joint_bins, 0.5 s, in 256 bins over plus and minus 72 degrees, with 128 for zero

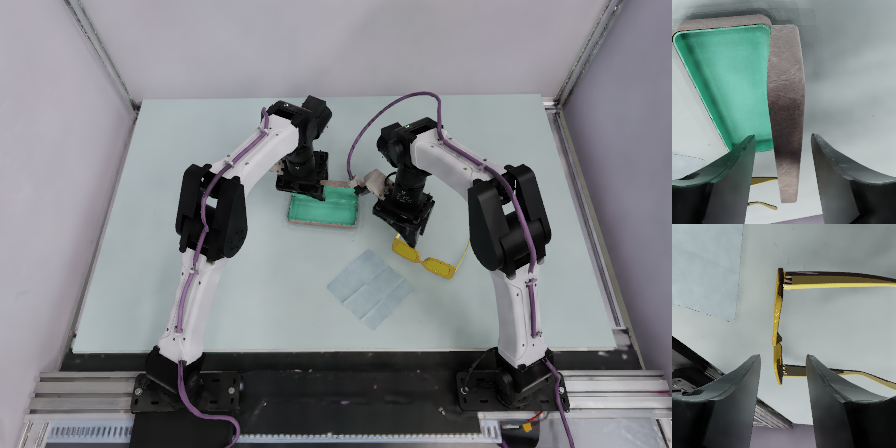R joints 26 123 99 -74 -10 -34, 309 -144 74, -19 8 -98, 85 -49 -21, 38. L joints -27 139 124 -70 -4 -109, 439 58 68, 12 1 -99, 99 -13 12, 47. Camera -177 0 950, 51 2 -86, 0 -100 -2

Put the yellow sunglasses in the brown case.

128 128 120 136 127 129 88 128 127 135 120 128 128 140
